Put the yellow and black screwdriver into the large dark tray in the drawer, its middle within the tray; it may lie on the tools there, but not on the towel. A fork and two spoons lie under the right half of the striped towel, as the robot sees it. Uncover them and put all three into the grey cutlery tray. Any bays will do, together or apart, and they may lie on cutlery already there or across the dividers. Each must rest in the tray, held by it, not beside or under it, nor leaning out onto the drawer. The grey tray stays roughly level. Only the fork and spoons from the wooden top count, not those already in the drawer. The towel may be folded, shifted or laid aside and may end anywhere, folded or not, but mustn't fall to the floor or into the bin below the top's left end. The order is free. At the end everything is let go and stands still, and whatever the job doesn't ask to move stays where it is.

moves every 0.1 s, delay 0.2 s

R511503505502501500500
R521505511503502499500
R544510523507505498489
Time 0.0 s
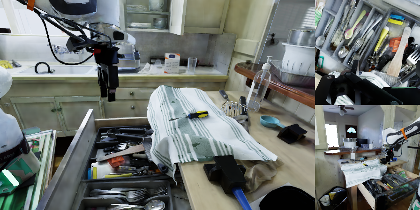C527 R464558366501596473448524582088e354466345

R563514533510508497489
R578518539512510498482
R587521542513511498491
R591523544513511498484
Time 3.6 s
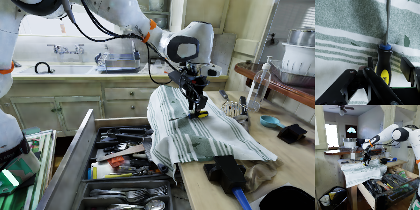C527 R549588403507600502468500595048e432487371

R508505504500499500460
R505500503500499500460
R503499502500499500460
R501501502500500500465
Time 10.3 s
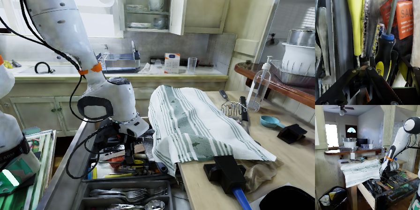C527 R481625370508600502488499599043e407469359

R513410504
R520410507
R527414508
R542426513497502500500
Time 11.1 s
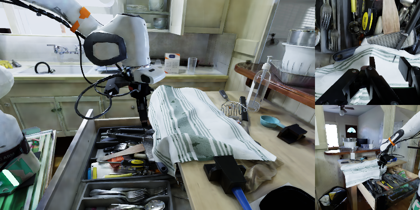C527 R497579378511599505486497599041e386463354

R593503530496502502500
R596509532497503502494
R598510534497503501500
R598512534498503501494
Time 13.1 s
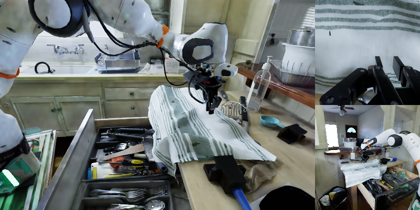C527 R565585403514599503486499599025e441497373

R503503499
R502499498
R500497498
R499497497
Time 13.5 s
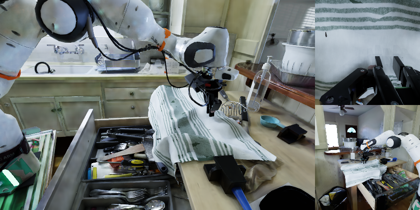C527 R566588403514599502488499599025e442500373

R499498497
R498499497
R498500498
R498500499
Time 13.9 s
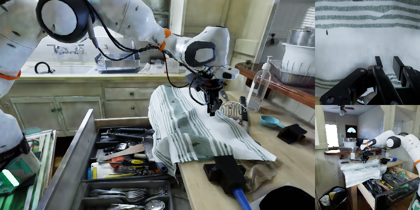C527 R567587403514599502488500599025e442500373

R497500500
R497500500
R497500499
R498500499
R498500499
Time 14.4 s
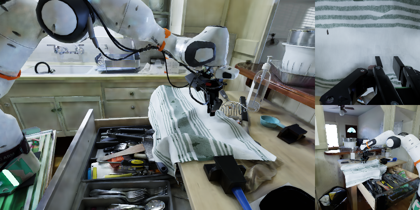C527 R567587403514599501488501599025e442500373

R498500499
R498499500
R498499500
R499498500
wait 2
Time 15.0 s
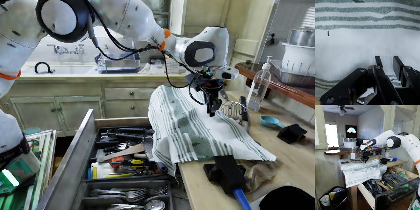C527 R566587403514599501488501599025e442500373

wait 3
R501504500
R501507501
R502507501
R503509501
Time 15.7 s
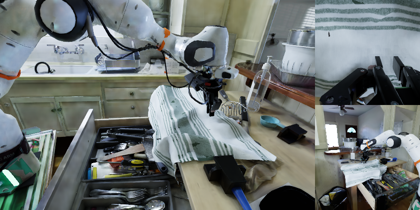C527 R566587403513599501488501599025e442499373

R504510501
R505510502
R506511502
R507512502
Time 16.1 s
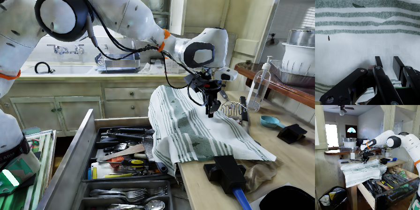C527 R565589402512599500488501599025e442499373

R508511503
R508513503
R509515502
R509514502
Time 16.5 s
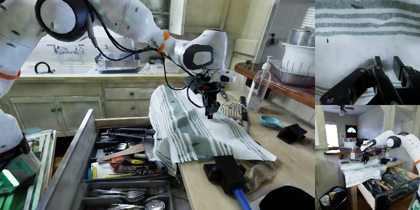C527 R565590402512599500488501599025e442500373

R509514502
R509514502
R500500500500500500500
hold
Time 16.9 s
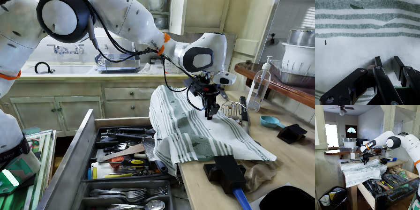C527 R565592402512599500488501599025e442500373

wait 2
R500502500
R500505500
R490507506
R481508511
R469509518500501500500
R459510523
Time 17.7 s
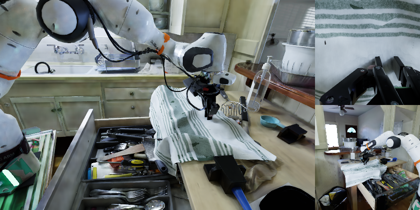C527 R564592403513599500488501599025e441499374

R458510522
R454510522500501501500
R452511522
R456512519500502501500
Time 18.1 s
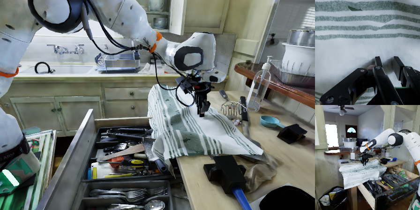C527 R555592410513599500489501599025e436493375

R455512520
R453513520
R457514519
R454514520500501501500
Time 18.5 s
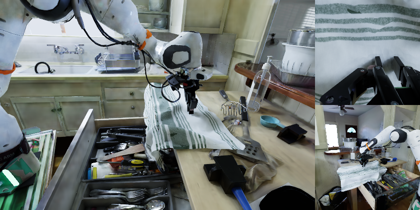C527 R544592416513599500491501600025e429486376

R454514521
R456514520
R459514518500501501500
R464514515
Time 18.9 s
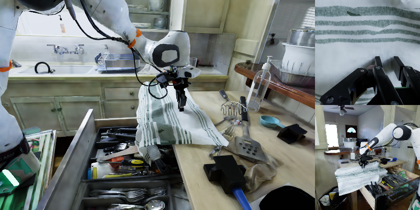C527 R533592422513599500492501600025e423482377

R469514513
R474515511
R479516509
R483516508499501501500
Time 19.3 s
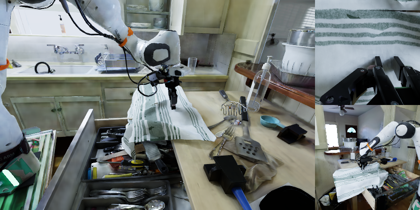C527 R525592426514599500493501600025e419478377

R484516508
R484516509
R485516509
R485516508
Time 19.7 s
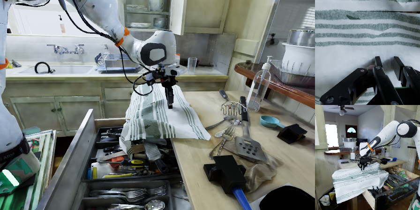C527 R522593427514599500494501600025e417477377

R486515508
R488515507
R490516506
R492516505
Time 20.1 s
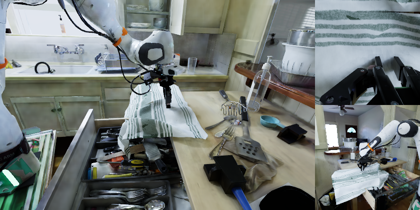C527 R520593428514599500494501600025e416477377

R493515504
R500500500500500500500
hold
hold
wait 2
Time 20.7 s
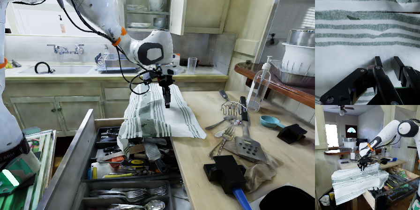C527 R519592428514599500494501600025e416476377

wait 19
R501488501
R500476501
R503452497
R505429493500498500500
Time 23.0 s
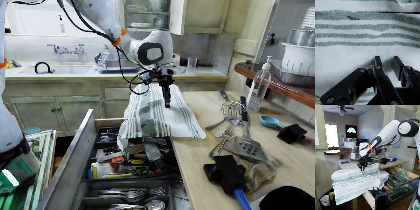C527 R520592428514599500494501600025e415476376

R526435477501490499500
R546450463501481498500
R562472452502475498500
R571489449503473499500
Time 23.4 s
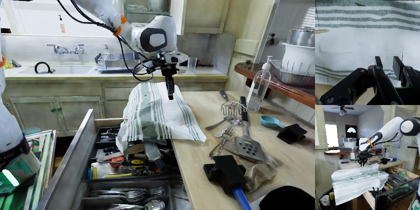C527 R526576424516599500488502599025e415475373

R576499453504471499505
R579503459504470499505
R576510465504474499500
R573516470504479499500
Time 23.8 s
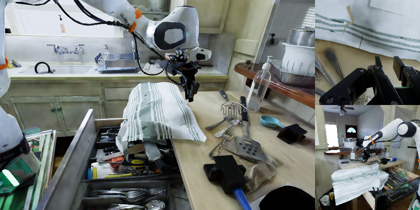C527 R547574404518598504463503593030e424480369

R562523479504486499500
R552527486504491500500
R539523495503494500500
R529516501503495500500
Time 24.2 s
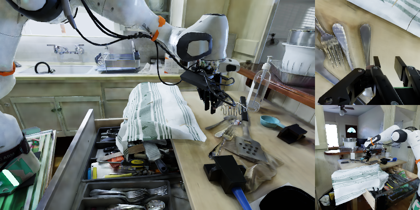C527 R564581392517598507451503587030e437491366

R520506506503496500500
R514499508504496499500
R509494509504496499500
R506491508504496499500
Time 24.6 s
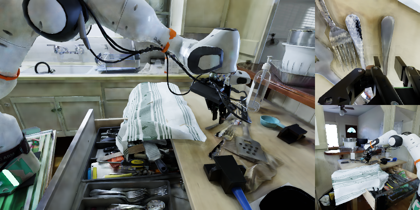C527 R571588390517598507450503586030e443499366

R504491508504497500500
R502491508503497500500
R502492508503497500500
R501492508503497500500
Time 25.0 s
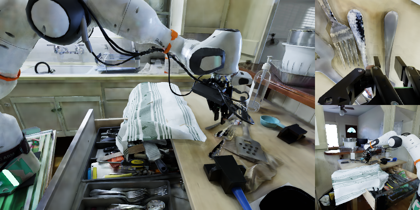C527 R572588390517598507450502586030e444500366

R501494507503497500500
R501496505
R500498502
hold
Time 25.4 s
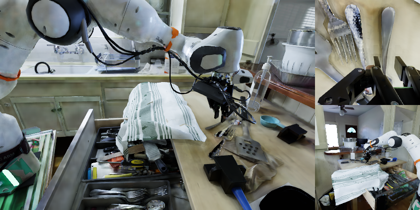C527 R572586392517598511447500585030e444500366

hold
hold
R501503499
R502506499
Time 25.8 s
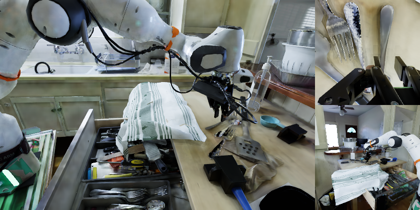C527 R572586392517598511447500585030e444500366

R503507500
R503509500
R504509500
R504508500
R504508500
